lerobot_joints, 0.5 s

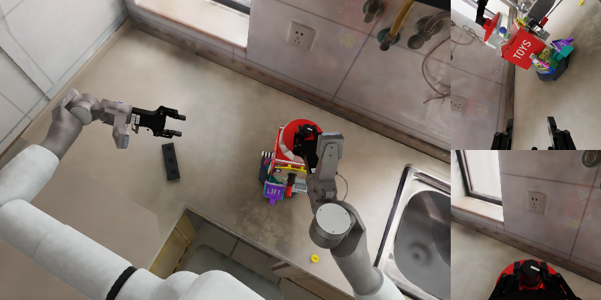R joints 52 28 -46 -121 77 47 -50, 512 14 340, 85 48 -24, 49 -87 1, 28. L joints -122 90 136 -81 -44 -60 -52, 412 349 235, 38 -87 -30, -62 0 -78, 47. Camera 99 26 1024, 36 19 -91, 47 -88 0
{"right_j1.pos": 51.7, "right_j2.pos": 27.7, "right_j3.pos": -46.0, "right_j4.pos": -120.7, "right_j5.pos": 77.0, "right_j6.pos": 47.0, "right_j7.pos": -49.7, "right_grip.pos": 40, "left_j1.pos": -122.4, "left_j2.pos": 90.4, "left_j3.pos": 136.2, "left_j4.pos": -80.8, "left_j5.pos": -43.7, "left_j6.pos": -60.4, "left_j7.pos": -52.3, "left_grip.pos": 67}

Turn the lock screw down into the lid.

{"right_j1.pos": 51.7, "right_j2.pos": 27.7, "right_j3.pos": -46.0, "right_j4.pos": -120.7, "right_j5.pos": 76.9, "right_j6.pos": 47.0, "right_j7.pos": -49.7, "right_grip.pos": 55, "left_j1.pos": -122.4, "left_j2.pos": 90.4, "left_j3.pos": 136.2, "left_j4.pos": -80.8, "left_j5.pos": -43.7, "left_j6.pos": -60.4, "left_j7.pos": -52.3, "left_grip.pos": 68}
